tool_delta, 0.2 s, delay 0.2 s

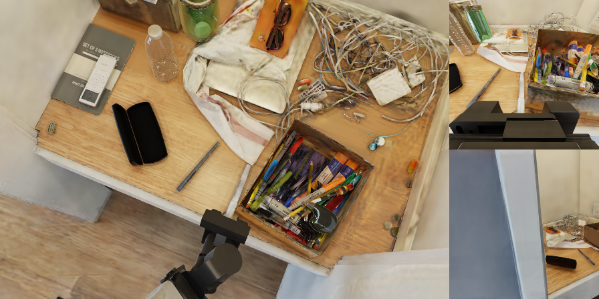R 14 990 98, 33 49 81, 93 0 -38, 28. Camera 1007, 0 97 25, 100 0 0

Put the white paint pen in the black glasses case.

R497497504500500500499
